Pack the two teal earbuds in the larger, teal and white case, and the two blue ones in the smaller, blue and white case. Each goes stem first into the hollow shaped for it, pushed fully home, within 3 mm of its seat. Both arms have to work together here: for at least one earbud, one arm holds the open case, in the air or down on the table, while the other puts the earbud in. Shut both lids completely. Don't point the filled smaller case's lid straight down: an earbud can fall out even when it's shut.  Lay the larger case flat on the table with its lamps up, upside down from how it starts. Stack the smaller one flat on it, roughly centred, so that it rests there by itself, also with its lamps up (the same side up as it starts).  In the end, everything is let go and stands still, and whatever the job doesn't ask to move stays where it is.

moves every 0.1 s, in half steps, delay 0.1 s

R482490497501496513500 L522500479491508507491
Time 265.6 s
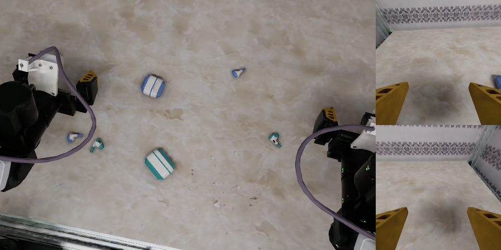C576 R583668296525539589597497474093 L439675324521544587597502475093

R464480494500494526500 L541500456480516511491
R459476494501494529500 L544496455480516511495
R448464496505490536500 L548488450479518515500
R443466496502490542500 L550494447475516520500
R449468499502490538500 L539494456478514517500
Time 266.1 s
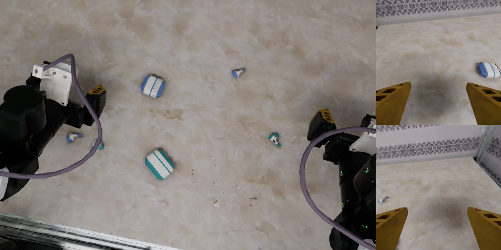C576 R578666294518542589597509476093 L446675316527554579594504465085

R444460501503490540500 L541494452475514518500
R441456502504488545500 L539498447472514521500
R447456502506490539500 L534494453477512519500
R445452504505490541500 L541488447477514519500
R439452501504488545500 L538490444475514520500
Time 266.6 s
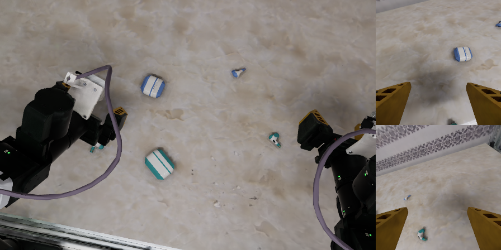C576 R569663292503545589593532480093 L458675305531570565587507451085

R447452504506490539500 L535488451478510517500
R444446501507490542500 L538486448476512516500
R440446499506490543500 L537490441473512519500
R445446502506490539500 L533492451476510516500
R445442504507490542500 L535498445473510519500
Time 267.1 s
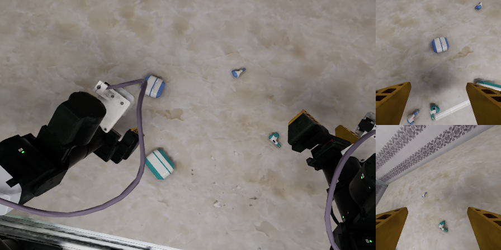C576 R561659291491544589585550484093 L468673296532579551579507439085

R441440502506488543500 L534508438469510522500
R446444500507490537500 L529506445472510521500
R442440498508488540500 L533502440472512521500
R441436498508488544500 L535500434469514522500
R448440501508490540500 L533500440471512518500
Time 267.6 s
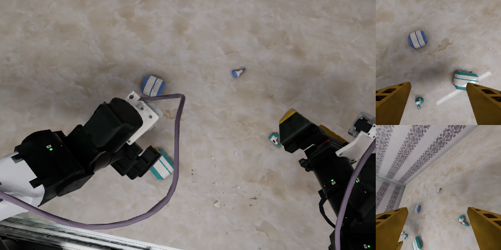C576 R552655290477541588572568487093 L476673287528589537572506431085

R448438501508490538500 L530500441471512518500
R452438502511492537500 L521504444471510518500
R454434503513492533500 L522502444474510517500
R460432503516492530500 L520502445476510516500
R472436506517494522500 L508500460482506512500
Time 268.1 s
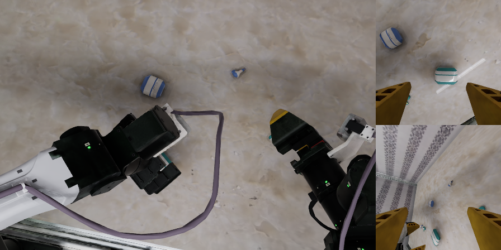C576 R544653289467538586558580486093 L485673279523595522564503423085

R472436506517494522500 L498500473485502509500
R471438503517492522500 L492500484489498506500
R469438503517492522500 L494498487491498505500
R469438503518492520500 L496498490493498506500
R470440501516492519500 L497498490494498504500
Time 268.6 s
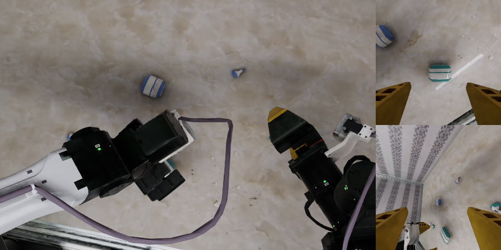C576 R540650289462534586548587487093 L486673276521596518562501422085

R471442501516492519500 L497498492494498504500
R472442500516494519500 L497500492
R478446502517494516500 L498500495
R482450501517494511500
R488454502517496507500
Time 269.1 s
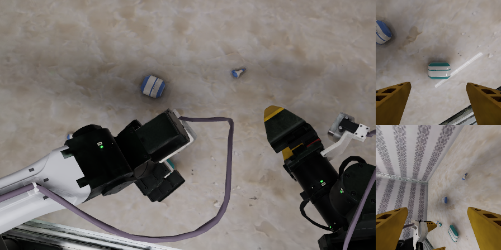C576 R537647289458530586542590489093 L486672275519597515563500422085

R489458500515496506500
R489460500513496505500
R489460500514496503500
R491464501514496503500
R493474501510498502500
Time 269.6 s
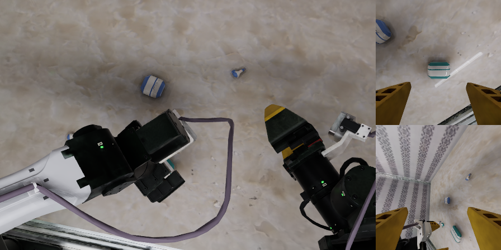C576 R537645289457527586540591492093 L486672275519597515563500422085

R497484503
R497492501
R502496501
R502496501
hold
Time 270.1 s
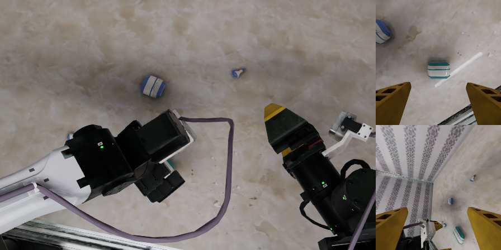C576 R536642289456523587540592495093 L486672275519597515563500422085

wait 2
L504526501
L507550503501498498500
L506548502
L503556503
L505552504503496497500
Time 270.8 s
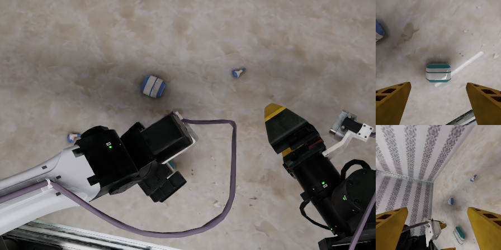C576 R536642289456523587540592495093 L486677275518597514563500422085

L505554504503496497500
L503552503
L502544505
L501536507
L500530504
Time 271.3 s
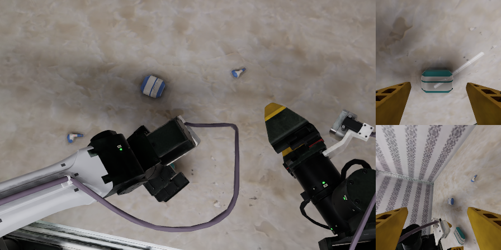C576 R536642289456523587540592496093 L488685275518597515564500423085

L499530504
L495532502
L493534501
L493532501
L493526501
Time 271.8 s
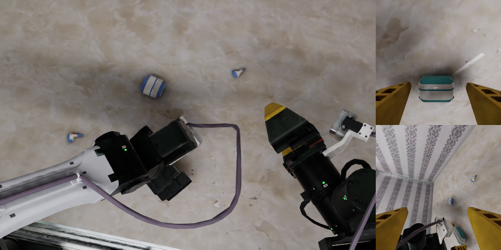C576 R536642289456523587540592496093 L489688276519597515564500423085

L491520501
L489516500
L487516499
L487516499
L487516499
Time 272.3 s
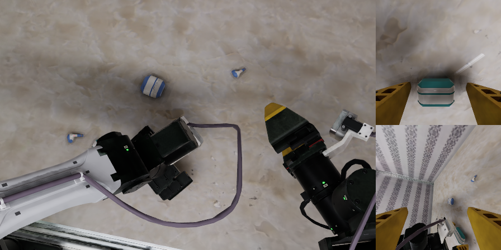C576 R536642289456523587540592496093 L489689276519597515564499423085

L489512500
L497504503
hold
hold
hold
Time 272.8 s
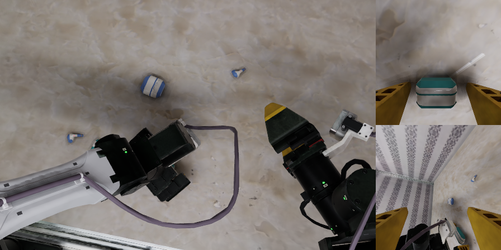C576 R536642289456523587540592496093 L488691276519597515564499423085

hold
hold
L498500499500500500460
L498500499500500500460
L498500499500500500460
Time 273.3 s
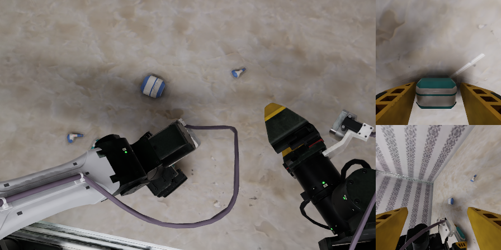C576 R536642289456523587540592495093 L488691276519597515564499423062

L498500499500500500460
L498500499500500500460
L498500499500500500460
L498470499
L500440500498498499490
L500436500
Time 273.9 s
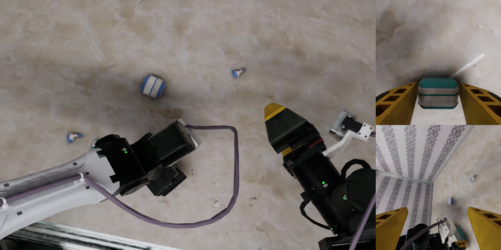C576 R536642289456523587540592495093 L488690275519597515564500423059

L511410511493494484490
L520394519487490469490
L524392525480486459490
L530394523476486454490
L535402514473488450490
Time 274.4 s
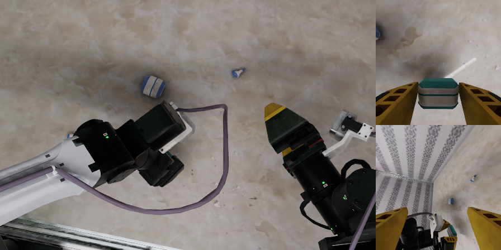C576 R536642289456523587540592495093 L488680280528595512569489428059

L537404511471490449490
L540400512470490447490
L543394515473490444490
L545388516474488442490
L549384518475488438490
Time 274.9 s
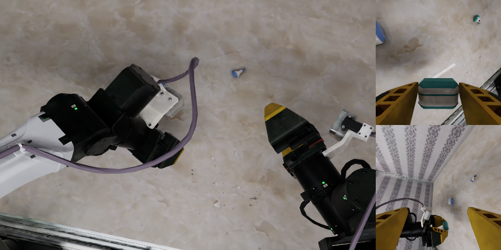C576 R536642289456523587540592495093 L490670283550587499571458444059

L553378524479488435490
L553374528481488434490
R470480494500496515500 L553372528484490433490
R440460489500492528500 L551370529484490433490
R415440485501492541500 L548370526484490433490
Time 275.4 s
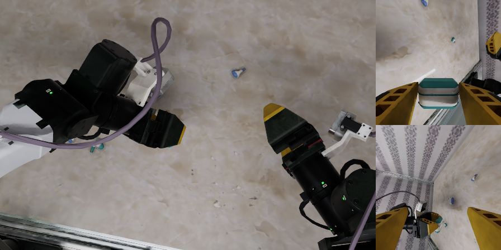C576 R533641288454523586538592496093 L494661288570571495564434461059

R413430486502494548500 L542372524483490435490
R422426490501500552500 L539376522480490436490
R427420494502502555500 L535378521482490437490
R435428517503504546500 L532378522482490437490
R446446537504508538500 L529378520486492438490
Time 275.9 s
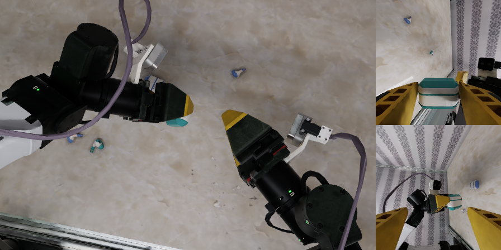C576 R514631283441511580515599497093 L500649294588547497546413482059

R468470543500510526500 L524386514495496448490
R488484530501510518500 L522386515498498452490
R500484515503508514500 L518392514499498454490
R502486512504506512500 L514398512498498456490
R501492509503506510500 L510418508502500464490
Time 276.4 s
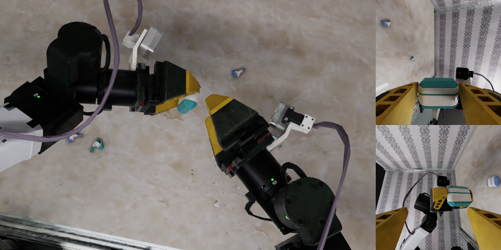C576 R508626287441505581505600497093 L503638298597525502525403496059

R501494509501506507500 L509426506504500469490
R501496509501504507500 L507434505504500474490
R499498508500504506500 L506440507503500475490
R500500506 L508446507503500475490
L508450507503500477490
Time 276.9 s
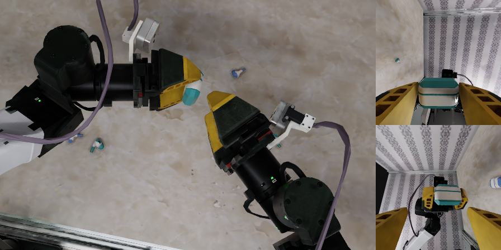C576 R508625288443503582502600498093 L505631299599512505512401502059

L507456509503498477490
L505460509504498480490
L504464506506500485490
L505468504509500489490
L503472503510500491490
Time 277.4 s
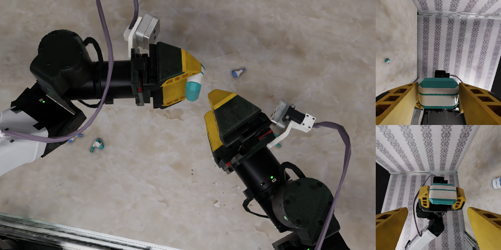C576 R508625289443502582501600498093 L505628300600505505504400506059

L503474503512500492490
L503476503512500492490
L503480503511500494490
L503484503508500497490
L501488503
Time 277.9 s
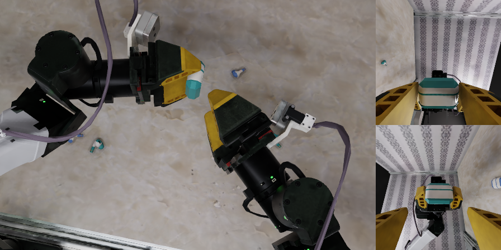C576 R508625289443502582501600498093 L505626300600502505501400503059

L501490503
L501490503
L501490503
L502490501
L502492501
L502494501
hold
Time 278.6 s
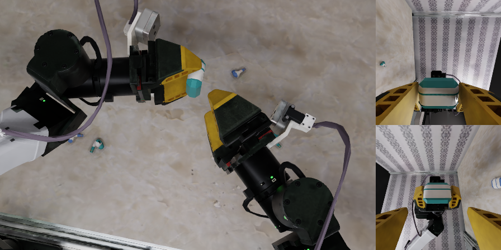C576 R508625289443502582501600498093 L506624300600501505501400501059

hold
hold
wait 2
R495498507502500501500
R491496516
R487494521504502501500
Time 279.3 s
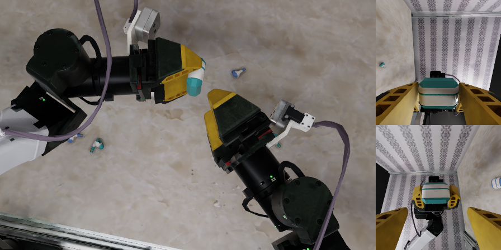C576 R508626289443503582501600497093 L506624301600501506501400501059

R487488521506502502500
R488484519507502503500
R492480520507504503500
R493480519507504503500
R493480517507504503500
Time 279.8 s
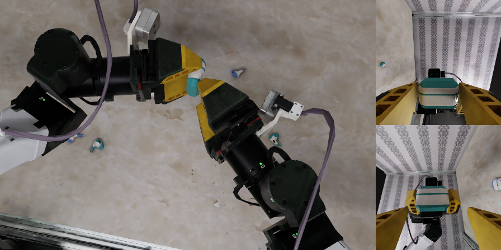C576 R505627293443504582502600496093 L506625301600501506501400501059

R497482514507504503500
R496484516507504503500
R496484516507504503500
R496484516507502503500
R498484510507502503500
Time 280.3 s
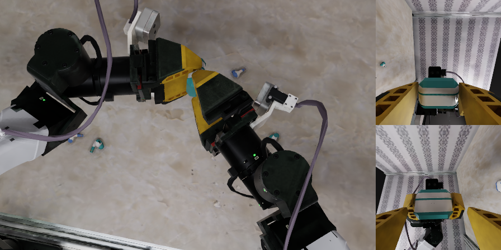C576 R503626296443504582502600496093 L506625301600501506501400502059

R500484504507502503500
R503484503507502503500
R503484503507502503500
R503484503507502503500
R503484503507502503500
R503488503506502502500
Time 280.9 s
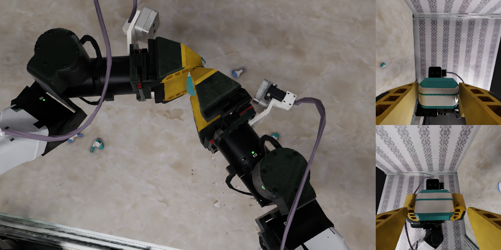C576 R502626297443503582501600497093 L506625301600501507501400502059

R503490503
R504496501
hold
hold
hold
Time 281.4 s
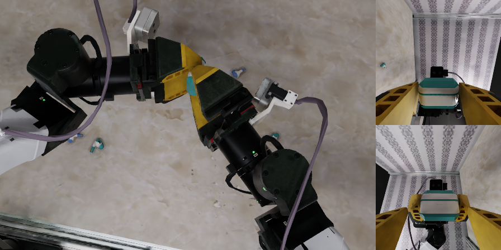C576 R503624297444500583500600500093 L506625301600501507501400501059

hold
R500504500498500499460
R500502500498500499460
R500502500498500499460
R500498500500500500460 L498504499
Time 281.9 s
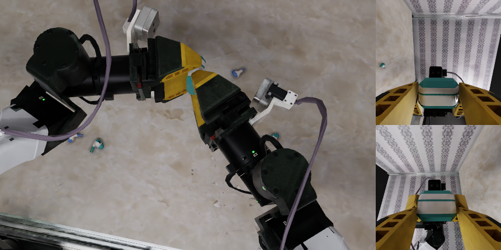C576 R503625297444501583500600499059 L506624301600501507501400501059

R500498500500500500460
R500498500500500500460
L501504498
L499504497
L499504497
hold
L501504498
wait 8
L499502497500500500517
L499502497500500500517
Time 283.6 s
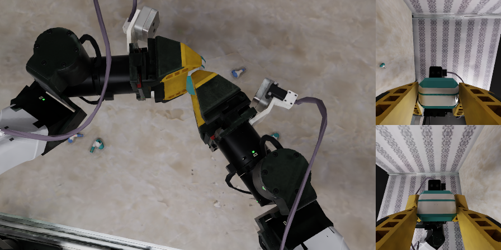C576 R503625297444501583500600499059 L506624301600501507501400501060

L499502497500500500515
R501504498 L499502502
R501504498 L499502504
R501504498 L499502504
R501504498 L472504506
R501504498 L446504506
R498510495513498490490 L424508497492494510500
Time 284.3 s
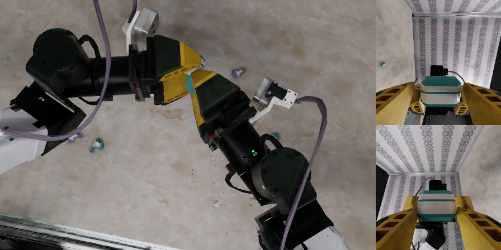C576 R502625297444502583501600499059 L504625301600501506501400502075

R494514493525496480490 L416504490486490518500
R492522493535494471490 L443500486488494514500
R489536491538492466490 L473508487488498513500
R485544490538490464490 L475534488478494521500
R483538484541488463490 L458546485469488533500
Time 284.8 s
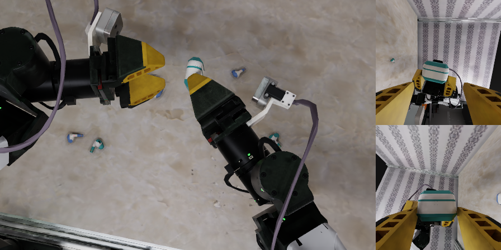C576 R502627298443498582514598513059 L492623299599507510506400505075

R480532481544486461490 L462532487476488527500
R480528479545484462490 L472520495484490517500
R480530479545484462490 L488518504489492511500
R480532479545484462490 L494516510492492510500
R482534480544484461490 L477518504486486518500
